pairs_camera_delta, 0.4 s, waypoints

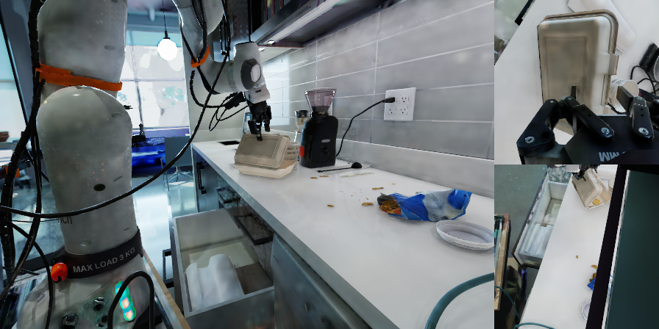R 68 -122 980, 22 79 57, 50 -59 63, 62. Camera 269, -4 -97 -22

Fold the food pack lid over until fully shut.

position x=+27 y=+25 z=+42 rotation rx=-4.7 ry=+2.5 rz=-1.0 grip=-4
